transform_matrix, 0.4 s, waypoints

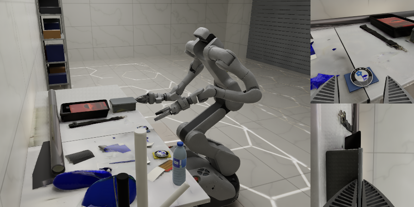R 385 -410 71, 100 1 3, -3 0 100, 7. L 376 65 105, 79 -36 -49, -42 -91 0, 89. Camera 976 1689 831, -32 -88 -34, -94 34 0
right matrix: -0.007 -0.035 0.999 0.385 1.000 0.002 0.007 -0.410 -0.002 0.999 0.035 0.071; gripper: 0.007
left matrix: 0.443 -0.415 0.794 0.376 -0.203 -0.910 -0.362 0.065 0.873 -0.001 -0.488 0.105; gripper: 0.089

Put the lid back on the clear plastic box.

right matrix: 0.002 -0.035 0.999 0.387 1.000 0.002 -0.002 -0.411 -0.001 0.999 0.035 0.073; gripper: 0.026
left matrix: 0.443 -0.416 0.795 0.376 -0.203 -0.910 -0.363 0.065 0.874 -0.001 -0.487 0.105; gripper: 0.091
